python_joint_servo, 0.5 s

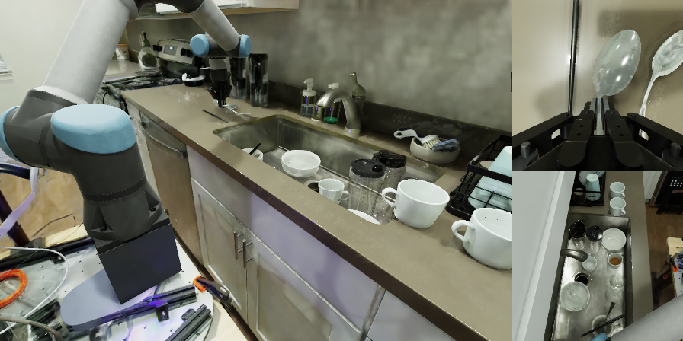R joints -147 -45 71 -114 -93 296, 563 509 54, 1 -5 -100, 99 12 0, 6. Camera -41 -499 362, 54 68 -50, 78 -63 0
arm.servo_j([-2.569, -0.782, 1.231, -1.994, -1.617, 5.169])
arm.gripper.move(0.006)

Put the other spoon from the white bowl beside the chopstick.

arm.servo_j([-2.571, -0.756, 1.250, -2.041, -1.618, 5.167])
arm.gripper.move(0.000)
